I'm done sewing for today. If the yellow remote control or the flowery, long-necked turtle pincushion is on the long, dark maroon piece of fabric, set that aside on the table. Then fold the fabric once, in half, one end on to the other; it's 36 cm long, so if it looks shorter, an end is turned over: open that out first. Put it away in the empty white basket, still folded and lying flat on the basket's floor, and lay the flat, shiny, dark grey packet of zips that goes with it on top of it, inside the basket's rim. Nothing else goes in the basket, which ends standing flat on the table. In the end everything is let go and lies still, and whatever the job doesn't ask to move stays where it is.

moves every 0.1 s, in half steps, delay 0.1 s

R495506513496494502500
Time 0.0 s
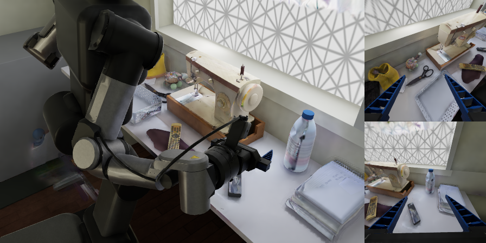C535 R549646431560525576579497438101e449634408 L451650606582558506509498400101e369626546

R489512526492490505500
R478524557486478512493e496474460
R468534581477468519493e504464442
R459544597471462522490
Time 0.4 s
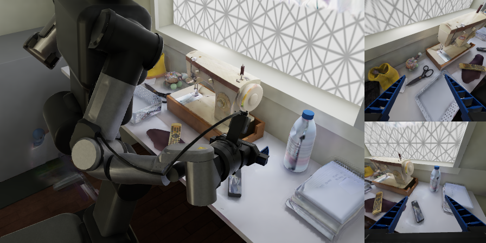C535 R546650439550535579585498447097e450632403 L451650606582558506509498400101e369626546

R459544601472460520493
R457542605473462519491e559468444
R457540605473464519494e576462442
R443548597470466519493
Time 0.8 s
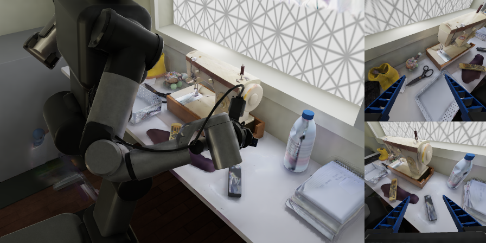C535 R539659459522557579595505470085e460627394 L451650606582558506509498400101e369626546

R446544596470468515500
R441542596471474511495
R441542593472478509500e600494508
R433544590473480507500e597496517
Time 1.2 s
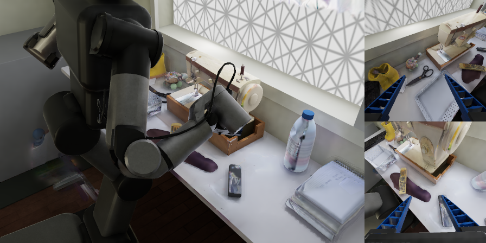C535 R527670478501575566598512485079e476626393 L451650606582558506509498400101e369626546

R430548579470482503500
R423544580474486501500
R422544582477490500500e557538585
R419544582477490500500e554536597
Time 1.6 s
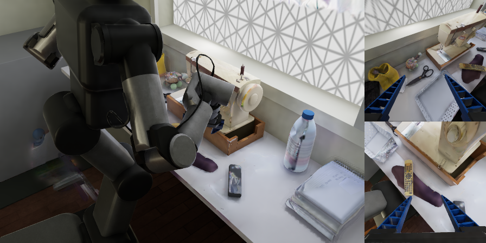C535 R513681493494588547599513490078e492630403 L451650606582558506509498400101e369626546

R422546577474488496500
R425544576476490497500
R429542570476490497500e591482618
R456530546482490494500e569478592
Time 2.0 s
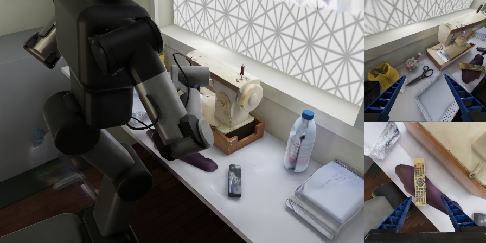C535 R497691508492595529599511491078e503635423 L451650606582558506509498400101e369626546

R476516532491492495500
R489508514
R494500506e510494511
Re511492504
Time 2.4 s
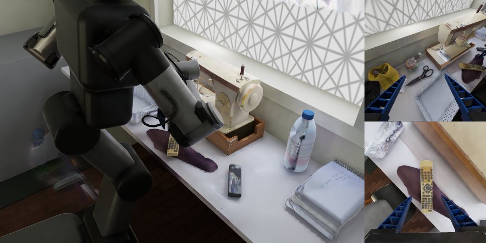C535 R492695513493597523599509494078e510633435 L451650606582558506509498400101e369626546

hold
hold
hold
R502506501
R501512503
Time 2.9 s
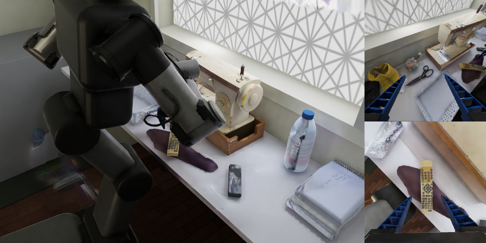C535 R492695513493597523599509494078e511632436 L451650606582558506509498400101e369626546

R500528507e519486511
R496538514e522484518
R504542509
R501542510
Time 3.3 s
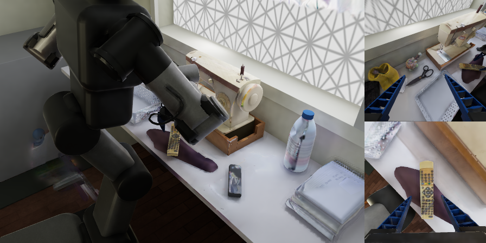C535 R492701515493597523599509494078e513630437 L451650606582558506509498400101e369626546

R497536510
R494530506e507494516
R495520504e514490515
R502512501
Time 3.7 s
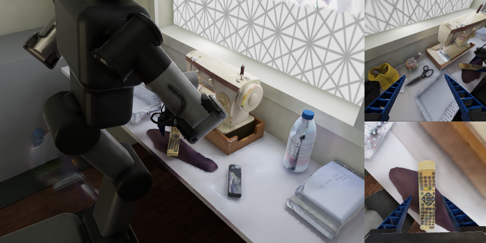C535 R491707517492597523599509494078e513631439 L451650606582558506509498400101e369626546

R502506501498500499460
R500502500500500500460
R498500503500498500460
R499500502500500500460
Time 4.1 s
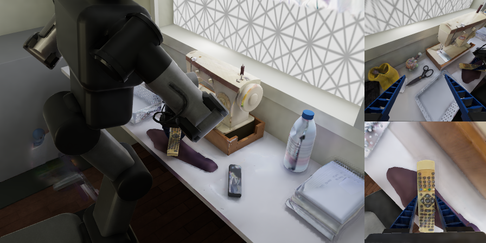C535 R492709517493597523599509495043e514630440 L451650606582558506509498400101e369626546

R500500500500500500460
R500500500500500500460
R500500500500500500460
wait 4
R501490498
R502480497
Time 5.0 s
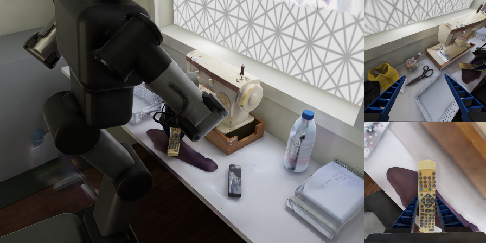C535 R492708517493597523599509495041e515630440 L451650606582558506509498400101e369626546

R511456490
R519438483e540462487
R544448456503498499490e549448452
R565464429504494498490
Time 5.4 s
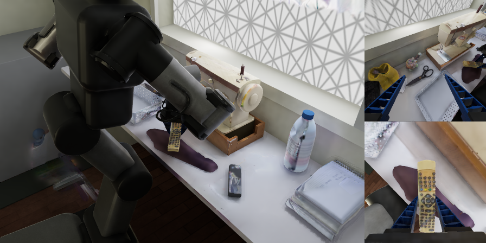C535 R494700513492597523599510495041e519625436 L451650606582558506509498400101e369626546

R576480410502496497490
R573486408503496499490
R576492403503496499490
R577492404501496498490
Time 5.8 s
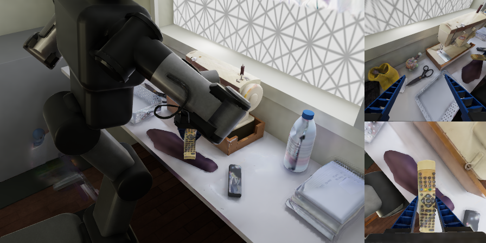C535 R508695496491596525600509501041e524612417 L451650606582558506509498400101e369626546

R577494401501498498490
R577494404501498498490e479438425
R578498400498498499490e476446437
R577500404498500499490
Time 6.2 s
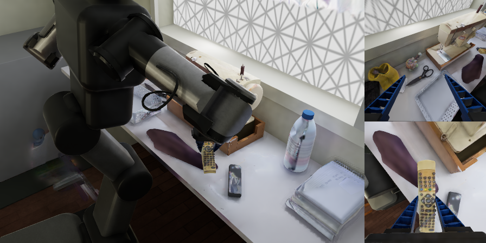C535 R525694475490596526599509506041e522597400 L451650606582558506509498400101e369626546

R579504401497500498490
R578504400497498498490
R577506401497498498490
R578508402497498498490
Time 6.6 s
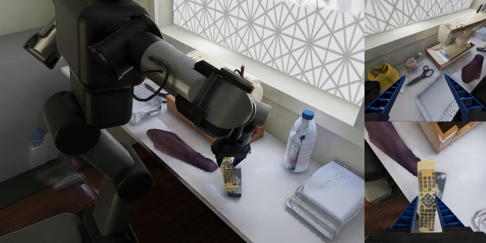C535 R538694457490596525599508510041e519589394 L451650606582558506509498400101e369626546

R578510402
R577510401497500498490e489512491
R574512402495498497490e490524497
R570514409
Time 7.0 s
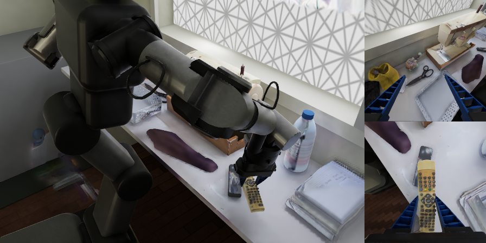C535 R554696437490597522599507513041e518588392 L451650606582558506509498400101e369626546

R555530430498502499490
R541546450
R521554480
R513552489
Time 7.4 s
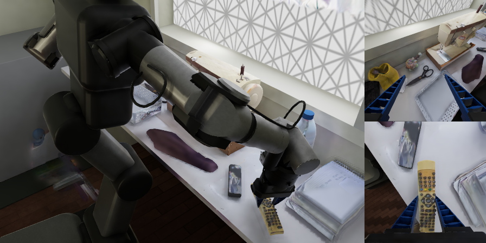C535 R564704423491597521599506514041e518596395 L451650606582558506509498400101e369626546

R504538500
R502526501
R503514502
R502508501
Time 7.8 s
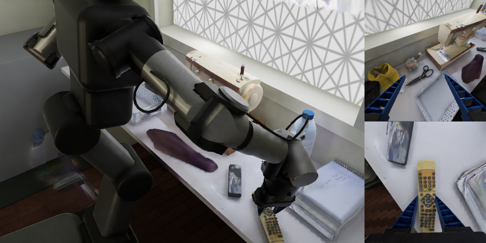C535 R565711422491597521599507513041e519603399 L451650606582558506509498400101e369626546

R503504502
hold
hold
hold
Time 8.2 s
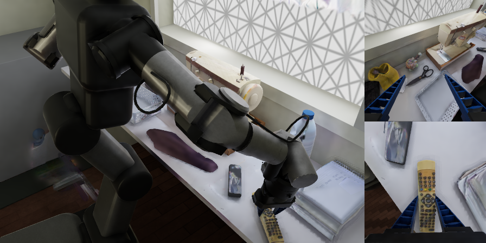C535 R565712423491597521599506513041e519604400 L451650606582558506509498400101e369626546

hold
R500500500500498500524
R500500500500498500524
R500500500500500500520
hold
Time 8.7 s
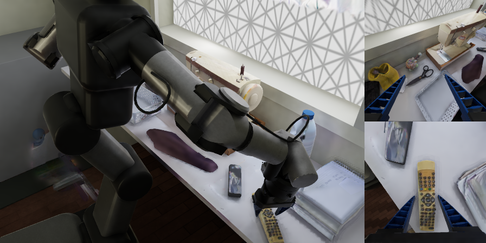C535 R565712423491597521599506514062e519604400 L451650606582558506509498400101e369626546

hold
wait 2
R501486498
R501474494
R498448496498488499500 Le475472504
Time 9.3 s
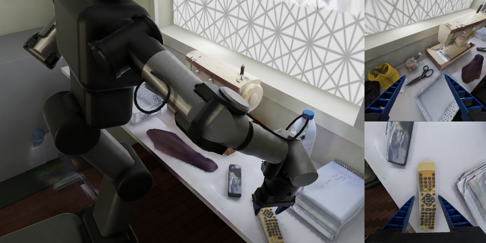C535 R565710423491597522599506514063e519602399 L451650606582558506509498400101e369626546

R491430504499474497500 Le467464504
R481448528500454493492 L499512486498506503493
R466476545500440493492 L507514476499508502493
R457488558501436494490 L514530453500518504478e480476498
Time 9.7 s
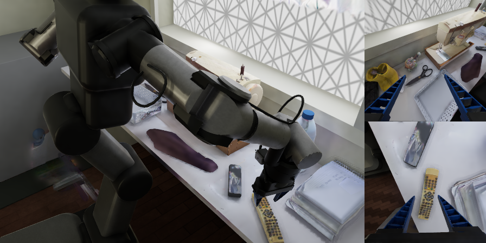C535 R562700426489598518592503538059e519594394 L451651604581558504506498400097e366623547

R462486557502436492494 L520544431500526507481e477470500
R463488559503436490492 L519552416499530509469
R463490559505436491494 L521556410500532507478
R461492558506434494494e500514504 L523560407500534507472
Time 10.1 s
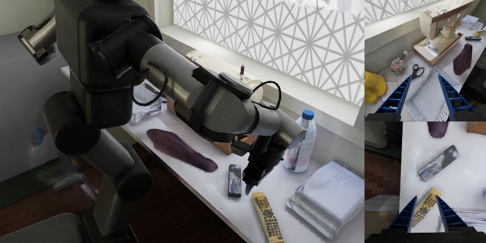C535 R554698438487598514564498577048e519592394 L455661590577563489487499401063e364621547

R461492558506436494500e500520507 L525564403502534508481e493486517
R457496565509436493495 L525566403502534508479e493486524
R457498561508436495500 L518570402501536510488
R456500562509436496500 L521570405500536507490
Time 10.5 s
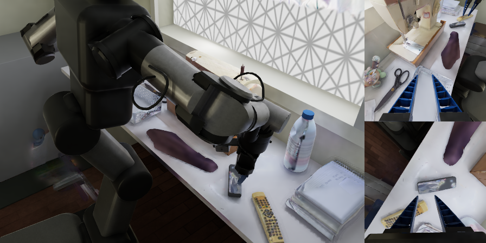C535 R545697450486598511520492598042e520595396 L460674571568568472462500408032e365622548

R458500563509436496500 L521572405501534505495
R457502561509436496500 L516574405503532506500
R460502564511436497500 L516574405501534505500e526518520
R460504560509440501500e509534533 L515570411501532505500e531520523
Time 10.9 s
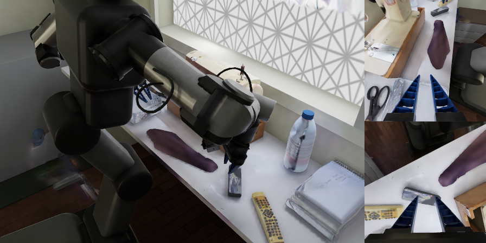C535 R537697462483598510472485595041e522600401 L465689553554573459439500421025e371627551

R461502558511442502500e508532537 L512568417504530505500
R474500545509458501500 L508548435501520503500
R485500526504474500500 L503530455499512502500
R493500512502488501500 L497516477
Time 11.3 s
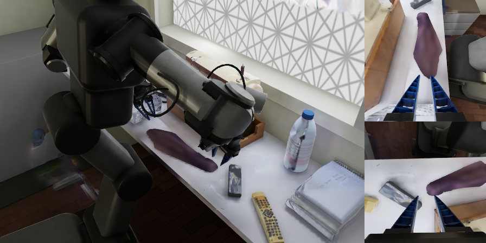C535 R530698472479597510440480578041e524605407 L468701540543576452425500434025e378632553

R498500503 L494506487
L492504493
L492504493
L492504493
L492504493
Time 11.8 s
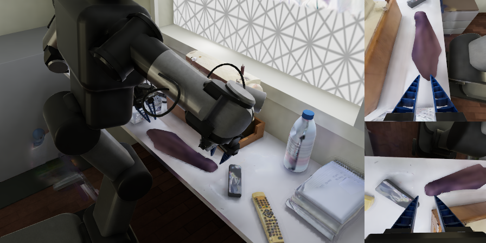C535 R530698473479597509438479576041e524605408 L468702538542576451424500435025e379633553

L491502495
L495500497
hold
hold
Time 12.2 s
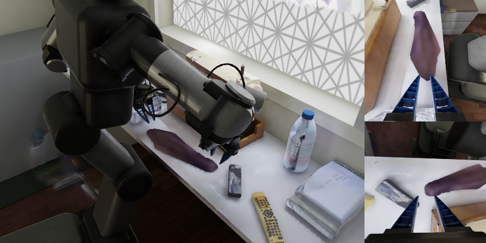C535 R529698473479597509438479576041e524605408 L467702538542576451424500435025e378632553

hold
R499506502 L503506495
R497512501 L505512491
R495528501 L512522484
R491540499 L519532479500498500500
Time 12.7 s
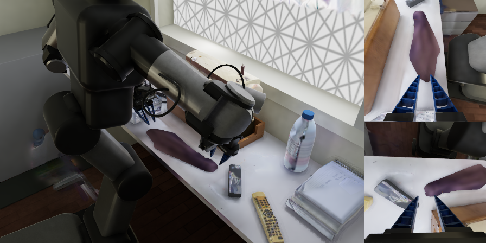C535 R530701474479597509438479575041e524607409 L468705536542576451424500435025e379633552

R487544499 L520530477
R488544500 L518526481
R490536501 L514520488
R491530499 L511514490
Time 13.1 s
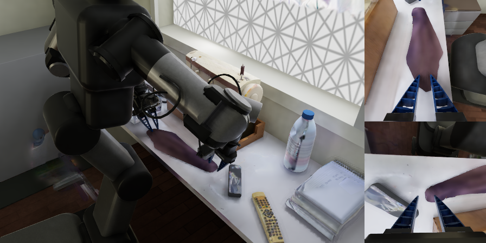C535 R528708474479597509438479575041e522611411 L471710532543576451425499434025e382636550

R494522499 L508508495
R494518499 L504506498
R496512500 L502504501
R497508501 L500504500
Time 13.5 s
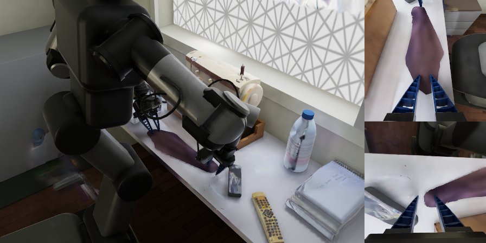C535 R527712474479597509438479576041e522613412 L472711531543576451425500434025e383637549

R498504499500500500460
R498502499500500500460
R498502499500500500474
R499502497498500499493
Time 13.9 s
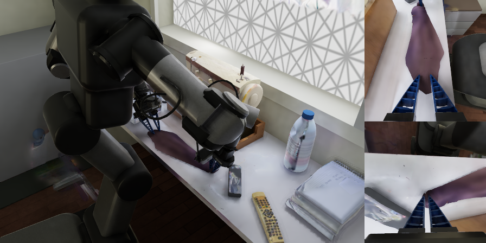C535 R526713474478597510438479575008e521613412 L473711531543576451425500434025e384637549

R499502497498500499493
R499500497500500500493
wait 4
R501490503
R500478504
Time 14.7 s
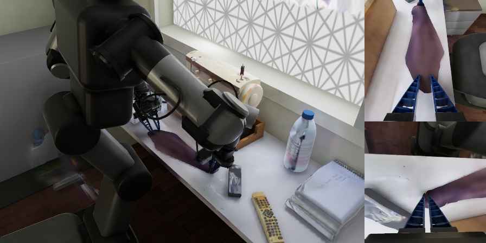C535 R526713474478597509438479576008e521613412 L472712531543576451425500434025e384637549

R495454513
R490434522
R481418535
R479410539
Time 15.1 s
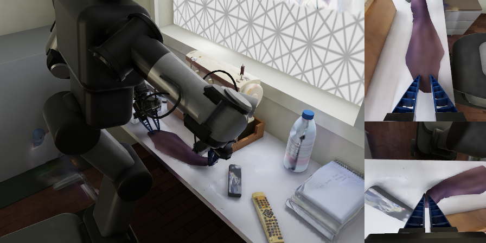C535 R524703476478597508439480576008e523609411 L472712531543576451425500434025e384637549

R469408549
R462408557
R449416570506496501493e532472540
R442424579508496502493e534476553
